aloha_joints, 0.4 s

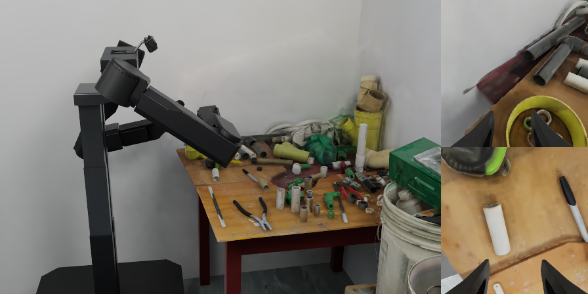R joints -56 9 90 -104 -45 -19 88, 333 70 96, 21 9 -97, 94 -28 18, 47. L joints -26 -1 0 127 -11 46 -40, 241 351 110, 63 65 -41, 72 -69 0, 34. Camera 84 -1758 797, 13 93 -34, 99 -14 0
[-0.457, -0.011, -0.005, 2.219, -0.189, 0.798, -0.701, 0.34, -0.983, 0.163, 1.565, -1.813, -0.777, -0.328, 1.541, 0.47]

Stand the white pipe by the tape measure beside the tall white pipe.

[-0.457, -0.011, -0.005, 2.219, -0.189, 0.798, -0.701, 0.33, -1.172, -0.060, 1.771, -1.556, -1.104, -0.236, 1.526, 0.48]
